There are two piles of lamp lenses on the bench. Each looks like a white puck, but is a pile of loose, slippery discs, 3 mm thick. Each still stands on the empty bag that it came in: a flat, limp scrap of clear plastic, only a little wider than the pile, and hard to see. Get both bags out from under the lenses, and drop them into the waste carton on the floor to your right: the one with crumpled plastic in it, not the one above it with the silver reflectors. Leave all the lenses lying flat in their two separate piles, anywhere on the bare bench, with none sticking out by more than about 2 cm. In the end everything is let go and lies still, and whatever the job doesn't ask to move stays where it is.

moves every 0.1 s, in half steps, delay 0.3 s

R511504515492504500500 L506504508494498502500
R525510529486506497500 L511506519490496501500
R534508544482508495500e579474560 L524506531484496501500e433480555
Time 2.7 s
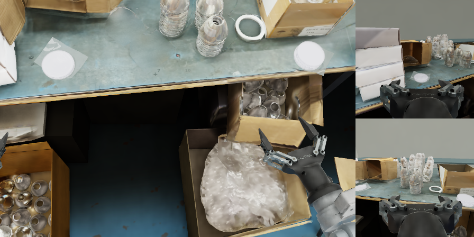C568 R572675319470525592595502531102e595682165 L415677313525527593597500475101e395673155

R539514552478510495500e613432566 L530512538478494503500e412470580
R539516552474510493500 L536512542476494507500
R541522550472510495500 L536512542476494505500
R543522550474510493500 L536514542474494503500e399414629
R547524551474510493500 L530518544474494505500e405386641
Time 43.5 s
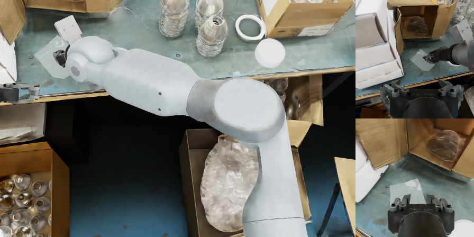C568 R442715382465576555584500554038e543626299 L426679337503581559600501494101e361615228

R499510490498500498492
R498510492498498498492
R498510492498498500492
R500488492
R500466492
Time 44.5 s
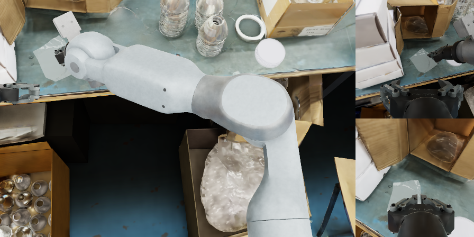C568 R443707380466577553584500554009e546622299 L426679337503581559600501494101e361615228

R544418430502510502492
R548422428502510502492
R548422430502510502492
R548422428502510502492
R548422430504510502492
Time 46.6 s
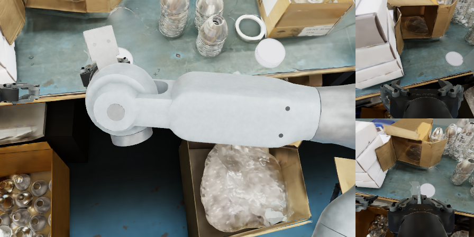C568 R474663342480577561595500532009e581596288 L426679337503581559600501494101e361615228

R618544548498514492492e561504473
R671570559495520490492e588508457
R720590553493526488492e607514437
R751610529487528487492e616520420
R767632492481530489492e619528402
R767646452476530493492e616536390
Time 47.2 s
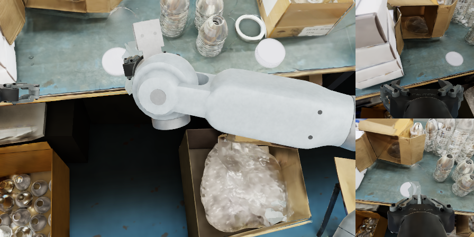C568 R500672353490578562598496521009e594597281 L426679337503581559600501494101e361615228

R745658407470528498492e604544377
R711660371468526504492e591550375
R668654348468524508492e572552378
R620640342469520510492e554550389
R576616356473516513492e537544406
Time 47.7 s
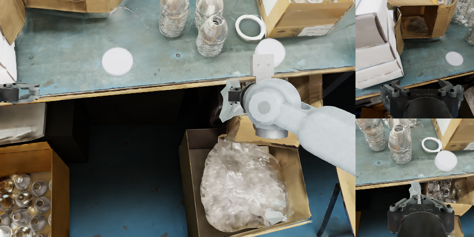C568 R564706344508588546600492497009e622606255 L426679337503581559600501494101e361615228

R542586382479512511492e524534427
R520550427488506507492e512520457
R504520468494502504492e505508482
R498504492
R498502496
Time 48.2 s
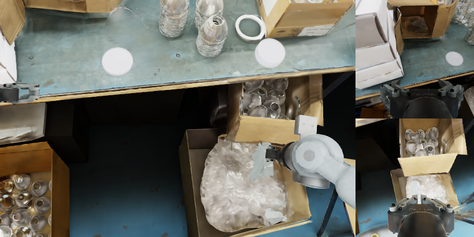C568 R589734312506597525599499483009e633616231 L426679337503581559600501494101e361615228

R498504494
R498504496
R498504496
hold
hold
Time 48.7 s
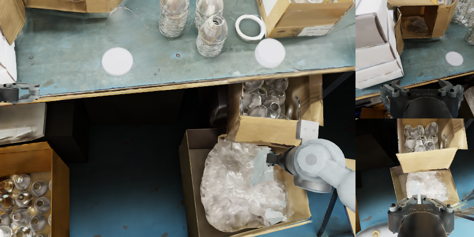C568 R589735310505597524598499483009e634617229 L426679337503581559600501494101e361615228

hold
R502512496498502502492e500500506
R507546488494506504492e492494530
R519592479488514503492e483488567
R536632468484518503492e467490600
R556656467484520499492e454504622
R576668472490518491492e437528635
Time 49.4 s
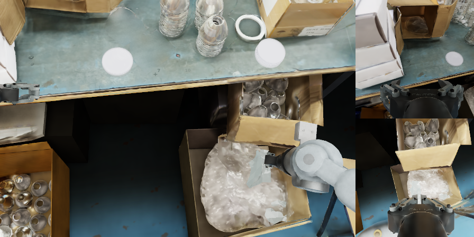C568 R588741309503598521598502480009e632617235 L426679337503581559600501494101e361615228

R583670486501510488492e421554638
R578662500507500486492e409576627
R563644515513490487492e404596607
R533622530518482491492e406602583
R506600530518478493492e413596558
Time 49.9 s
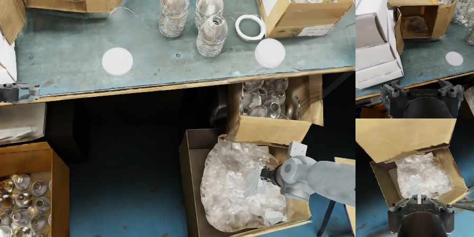C568 R600780305506598516594500467009e617622265 L426679337503581559600501494101e361615228

R491574526514478497492e430580536
R489544515508484498492e457550518
R504518506504494498492e484520505
R506504502
R506500500
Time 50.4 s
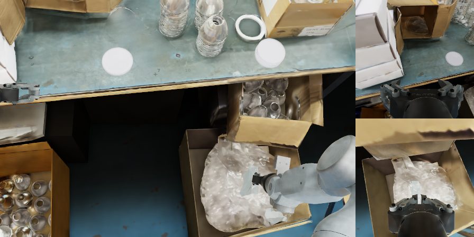C568 R601806312506595531598500481009e597643282 L426679337503581559600501494101e361615228

R504500500
R504500500
R502498500500498500532
R502498500500500500532
R502490500500500500526
R500480502500500500509e533482482
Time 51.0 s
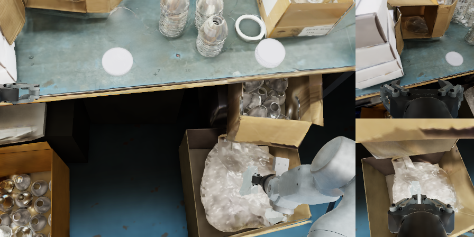C568 R602807313506595532598500483011e596645283 L426679337503581559600501494101e361615228

R500466504500500500513e541468478
R496456504500502502511
R490436505502500502527
R496420502500500500522
R498430498500500500525
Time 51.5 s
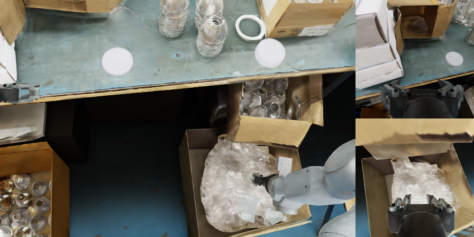C568 R603803312506595532599499483045e601641280 L426679337503581559600501494101e361615228

R494444502500500502515e527450481
R498472498500500500508e521474483
R498490502
R492498504
R496498504
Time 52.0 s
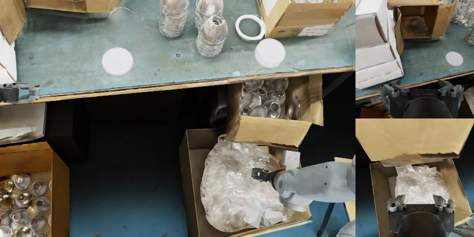C568 R603788312506595532599499483078e606627278 L426679337503581559600501494101e361615228

R496498502
R496498502
R498498502
R498498504
hold
hold
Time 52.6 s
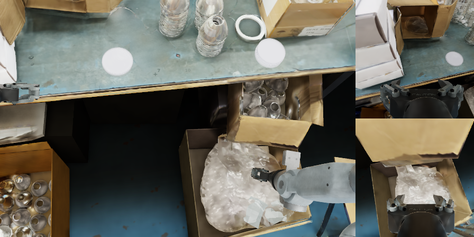C568 R602787312506594532599499483079e607627277 L426679337503581559600501494101e361615228

hold
hold
hold
hold
hold
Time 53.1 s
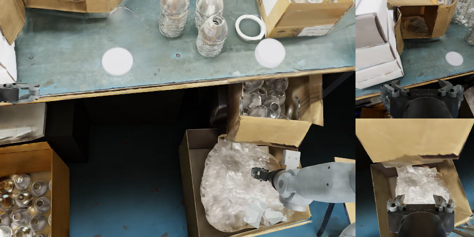C568 R602787313506594532599499483079e607626277 L426679337503581559600501494101e361615228

hold
hold
hold
hold
hold
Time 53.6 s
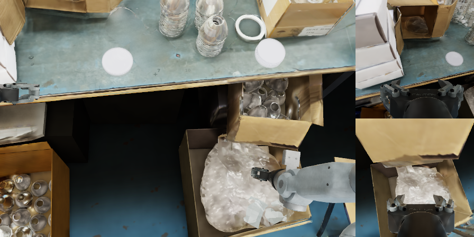C568 R602787313506594532599499483079e607626277 L426679337503581559600501494101e361615228

hold
hold
hold
hold
hold
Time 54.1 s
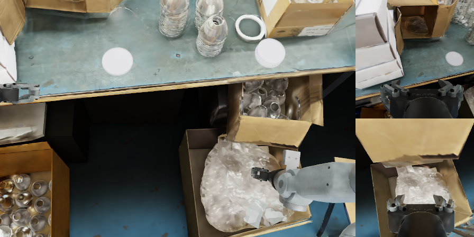C568 R602787313506594532599499483079e607626277 L426679337503581559600501494101e361615228

done
